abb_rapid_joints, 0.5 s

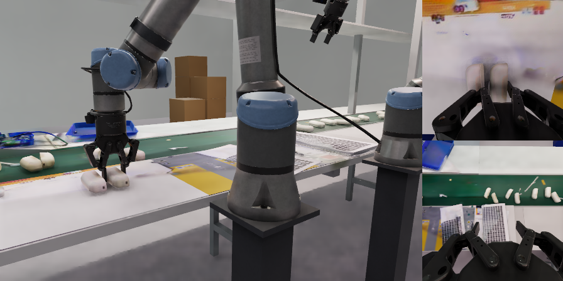R joints -71 -55 -113 -77 82 15, 376 -359 415, 45 0 -89, 2 -100 1, 87. L joints -42 -96 -137 -37 90 47, 349 505 23, 0 1 -100, 1 -100 -1, 45. Camera -425 738 275, 80 -56 -20, -58 -82 0
T_ROB_R: MoveAbsJ [-71.2,-54.5,-112.6,-77.0,81.8,14.8], vmax, fine, tool0;
T_ROB_R: g_MoveTo 87.5;
T_ROB_L: MoveAbsJ [-41.6,-95.8,-136.7,-37.3,90.3,47.3], vmax, fine, tool0;
T_ROB_L: g_MoveTo 44.9;

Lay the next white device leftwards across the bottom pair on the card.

T_ROB_R: g_MoveTo 87.6;
T_ROB_L: MoveAbsJ [-41.7,-91.5,-135.0,-43.3,90.3,47.2], vmax, fine, tool0;
T_ROB_L: g_MoveTo 45.4;
